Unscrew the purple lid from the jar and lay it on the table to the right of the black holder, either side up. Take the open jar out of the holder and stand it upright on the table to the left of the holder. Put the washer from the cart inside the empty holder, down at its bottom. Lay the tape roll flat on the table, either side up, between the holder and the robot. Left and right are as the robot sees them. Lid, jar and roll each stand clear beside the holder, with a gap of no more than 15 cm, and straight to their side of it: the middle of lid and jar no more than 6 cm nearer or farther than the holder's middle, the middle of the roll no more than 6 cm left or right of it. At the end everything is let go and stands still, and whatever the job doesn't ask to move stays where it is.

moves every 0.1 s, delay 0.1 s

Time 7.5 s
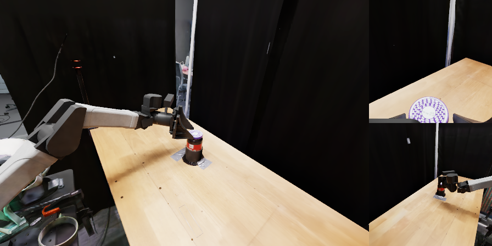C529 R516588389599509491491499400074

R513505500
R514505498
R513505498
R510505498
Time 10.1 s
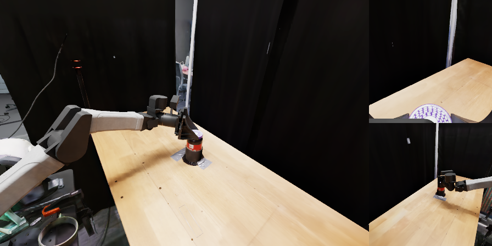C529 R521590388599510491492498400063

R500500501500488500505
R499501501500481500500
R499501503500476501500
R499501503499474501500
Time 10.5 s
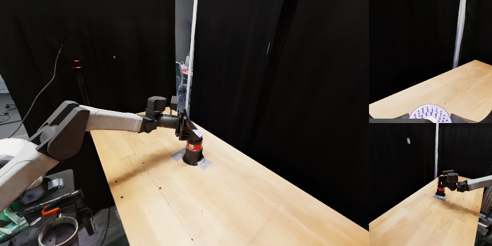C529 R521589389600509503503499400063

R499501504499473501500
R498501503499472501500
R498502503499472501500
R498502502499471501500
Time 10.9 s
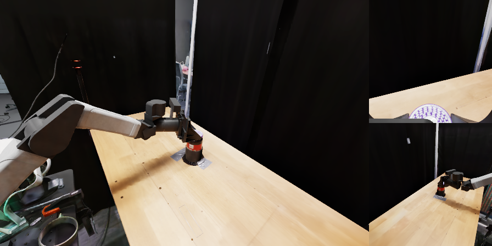C529 R521589390595509528528499404063

R498502502499471501500
R496503501499471502500
R496503501500471502500
R495503500500471502500
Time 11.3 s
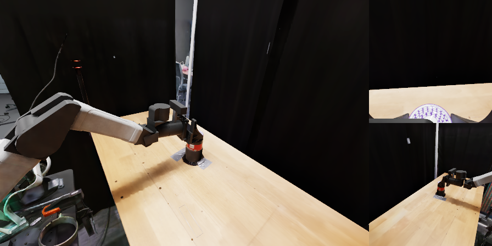C529 R521589391584510553553499415063

R495504500500471501500
R495504499499471501500
R495504499499471501500
R495504499499471501500
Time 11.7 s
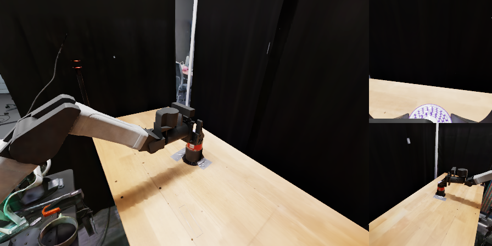C529 R520589391563510577577501437063

R496504501499471501500
R496504500499472501500
R496504499499472501500
R496504499499472501500
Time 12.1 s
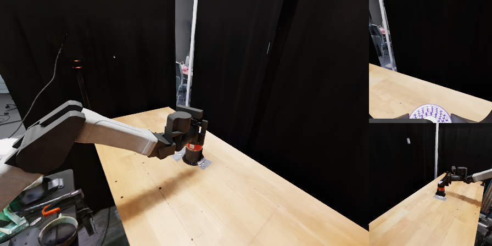C529 R519589392542509590591502458063

R496504498499473500500
R496504498498475500500
R496505497498477500500
R497497497498485500500
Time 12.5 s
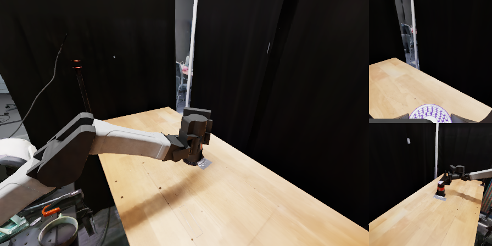C529 R518589392515509599599502485063

R498490497499492500500
R499482497499497500500
R502475497
R503479497
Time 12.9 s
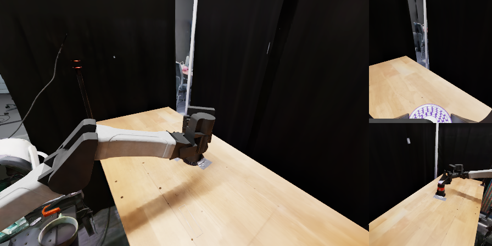C529 R518587392505510599600503494063

R502487497
R500497497
R500499498
R500497498
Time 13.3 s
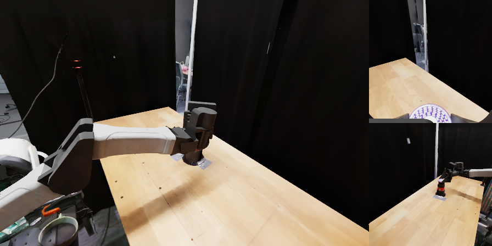C529 R518583392505510599600502494063

R500496498
R501496498
R501495499
R501495500
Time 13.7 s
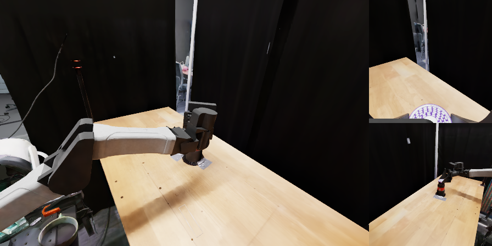C529 R518584391505510599600503495063

R500497500
hold
hold
hold
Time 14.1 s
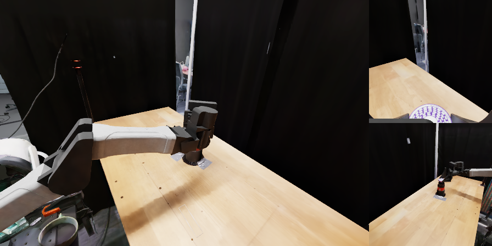C529 R518582391505510599600502495063

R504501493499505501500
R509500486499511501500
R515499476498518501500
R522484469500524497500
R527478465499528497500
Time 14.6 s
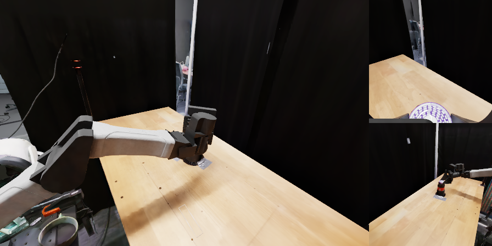C529 R519587386513514598599505486063

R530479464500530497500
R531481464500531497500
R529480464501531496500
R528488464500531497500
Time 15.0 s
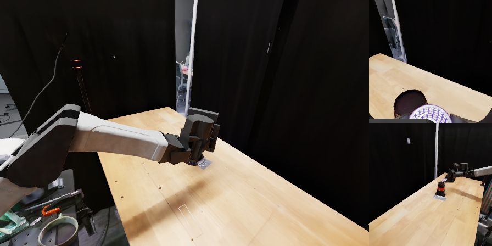C529 R524588377534518592594505465063

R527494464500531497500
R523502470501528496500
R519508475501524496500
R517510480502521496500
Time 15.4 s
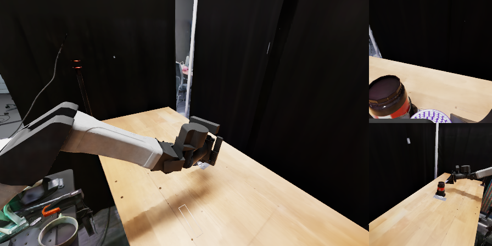C529 R529597368554524581582503444063

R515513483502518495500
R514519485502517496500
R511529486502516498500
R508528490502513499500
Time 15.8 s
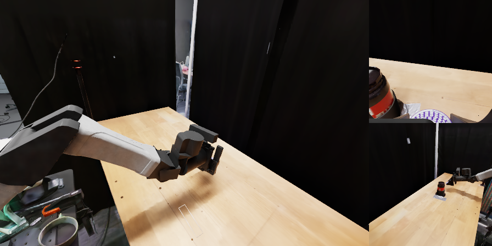C529 R533602363566523572574500433063

R504533492501511501500
R503530494501509501500
R502525496502508500500
R502523496502507500500
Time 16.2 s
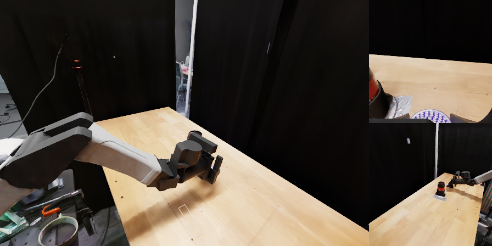C529 R534610361571524567569499427063

R500519497502507500500
R500517498502506500500
R499516499502505500500
R499516499502504500500
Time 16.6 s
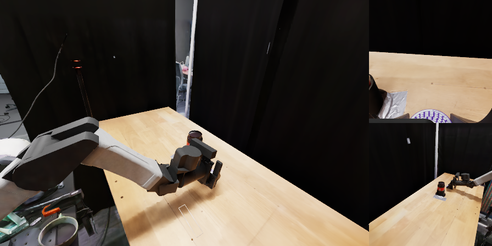C529 R535615360573524564567499425063

R498517499502504501500
R498517499502504501500
R497516500502504501500
R498513500502504500500
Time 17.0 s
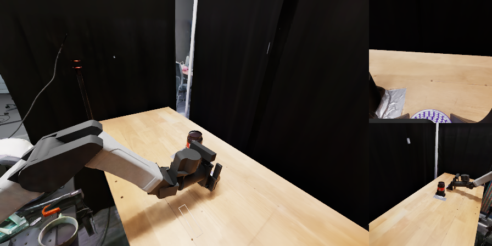C529 R535617360573524564566499425063

R498510499502504500500
R498509499502504500514
R497508499502504501512
R497509499502503501509
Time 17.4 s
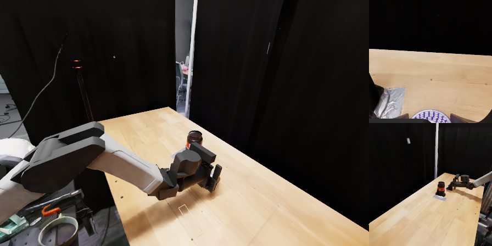C529 R536618359573523564566499425070

R497510499502503501500
R497509499501503501500
R498506500
R498502502
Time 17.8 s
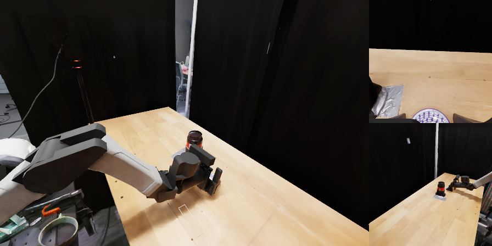C529 R535620358575523562564500423074

R499498504
R499498504
R499499502
hold
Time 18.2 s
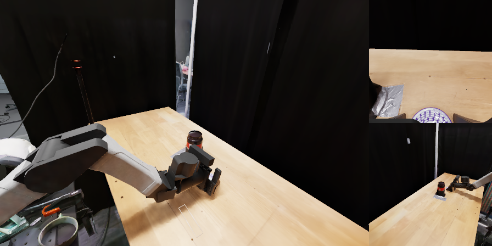C529 R535621359575523562563500423074

hold
hold
R496483498
R491467496
R477450493502502498500
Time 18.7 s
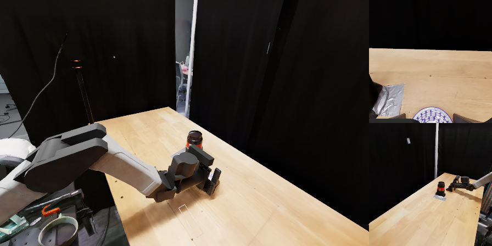C529 R534621359575523562563500423074

R466432493503504496500
R458419500505505493500
R474427506506504491500
R472428510507505489500
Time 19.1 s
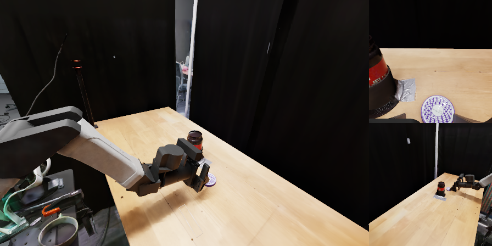C529 R522611357576526560561501421074

R475443514506505492500
R471455517504505495500
R474456526504504495500
R482462519504504495500
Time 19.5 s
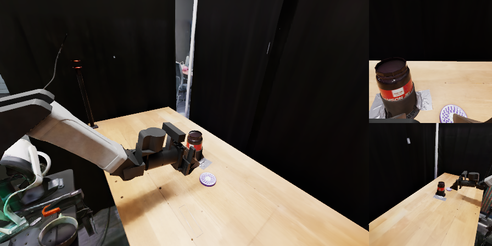C529 R512599365579519559560500420074

R486467520503504496500
R488470522502504497500
R488469529502504498500
R502469535502502498500
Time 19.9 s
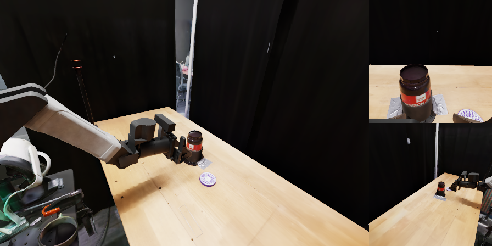C529 R506597372580517558559499419074

R517471537503502498500
R524481525502503499500
R526501514498503502500
R522513508496503504500
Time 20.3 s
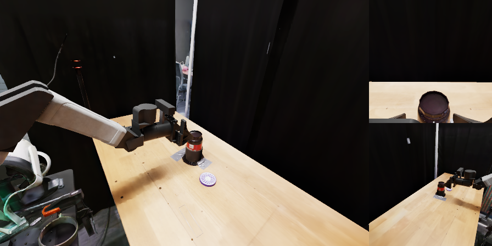C529 R509586385580509559559500420074

R522511509496502504500
R519505505497502503500
R518498503498501502500
R517496502
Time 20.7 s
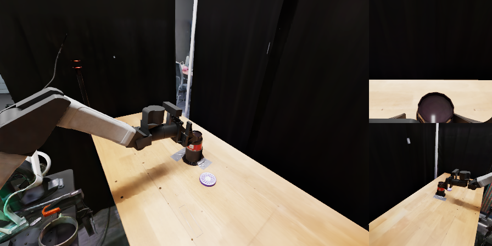C529 R514591389580513558559500419074

R517496502
R515497502
R514499501
R514499501
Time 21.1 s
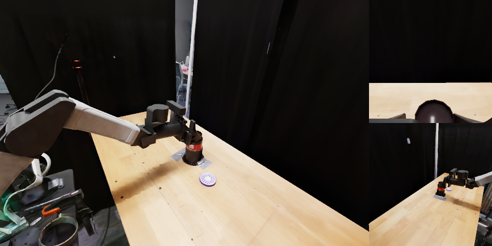C529 R517590391581512557558500418074

R513500501
R511499499
R508499497
R507498496
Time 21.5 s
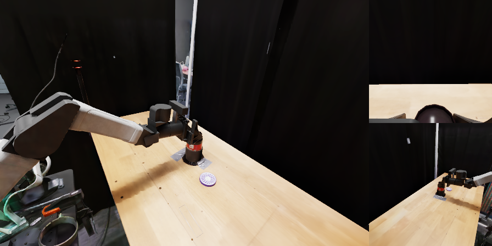C529 R519591392581512557558500418074

R507498496
R507497496
R507497496
R506497497
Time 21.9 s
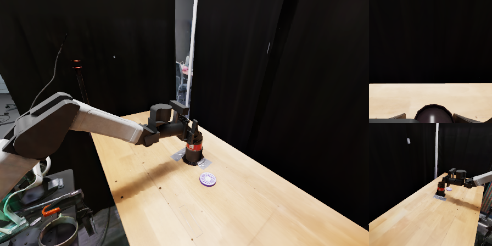C529 R520591392581513557557499418074

R504499498
hold
R498503502
R498502503
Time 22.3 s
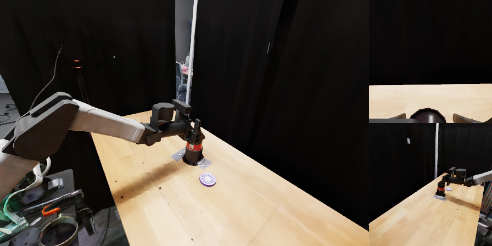C529 R522590391582514556557499418074

R498500502
R499499502
R499498502
R499497501
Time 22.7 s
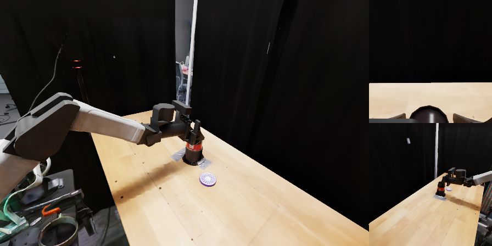C529 R521591391581515557557499418074

R499498501
R499498501
R500497501
R500498501500500499460
R500498501500500499460
R500498501500501499460
R501498500500501500460
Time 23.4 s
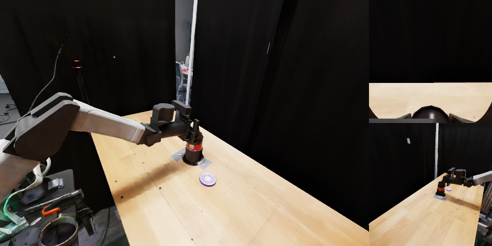C529 R521591391581515557558500418057

R505490502500501500460
R508482504500501500460
R506482504
R504483502
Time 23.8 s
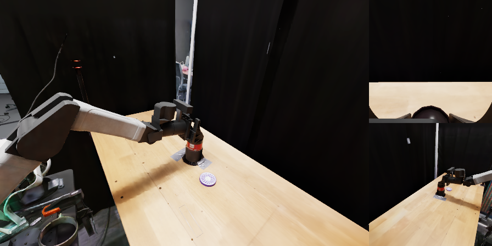C529 R522591392580518557558499419057

R503483502503501496490
R504483502503501496490
R504483502503501496490
R504483502503501496490
R503483502503501496490
